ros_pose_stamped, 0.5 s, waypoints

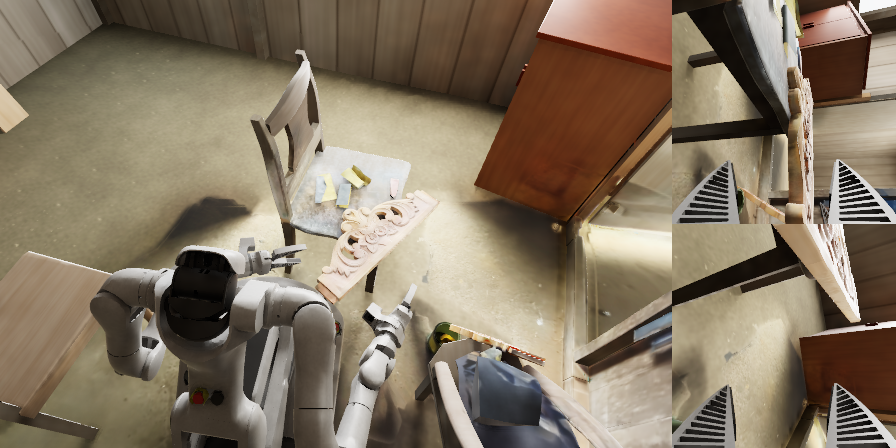R 263 -478 -13, 83 -30 -48, 39 -31 87, 92. L 362 -89 23, 45 -87 -22, -2 -25 97, 95. Camera -317 -308 1188, 58 8 -81, 13 -99 0
right_pose: {position: {x: 0.2629, y: -0.4781, z: -0.0134}, orientation: {x: 0.741, y: 0.435, z: 0.327, w: 0.393}}
right_gripper: {position: 0.0924}
left_pose: {position: {x: 0.3616, y: -0.0890, z: 0.0228}, orientation: {x: 0.768, y: 0.136, z: 0.188, w: 0.597}}
left_gripper: {position: 0.0951}

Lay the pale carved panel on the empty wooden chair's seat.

right_pose: {position: {x: 0.2630, y: -0.4829, z: -0.0183}, orientation: {x: 0.740, y: 0.439, z: 0.318, w: 0.397}}
right_gripper: {position: 0.0906}
left_pose: {position: {x: 0.3506, y: -0.1476, z: 0.0141}, orientation: {x: 0.727, y: 0.129, z: 0.122, w: 0.663}}
left_gripper: {position: 0.0887}
